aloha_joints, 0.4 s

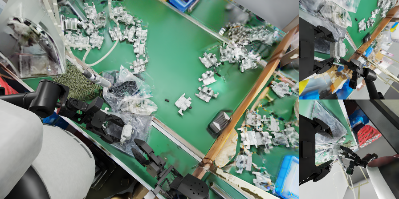R joints -6 -73 57 -97 53 -50 -32, 166 -141 153, 9 98 -20, 48 13 87, 88. L joints 18 35 -35 -134 34 47 -12, 170 -82 127, 14 -84 -52, -76 -42 49, 66. Camera 245 -175 915, 16 12 -98, 61 -80 0
[0.317, 0.606, -0.605, -2.344, 0.594, 0.823, -0.209, 0.72, -0.100, -1.275, 0.994, -1.695, 0.925, -0.879, -0.553, 0.96]

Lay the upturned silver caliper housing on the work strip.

[0.319, 0.605, -0.606, -2.346, 0.596, 0.818, -0.209, 0.28, -0.098, -1.276, 0.991, -1.696, 0.926, -0.880, -0.557, 0.95]
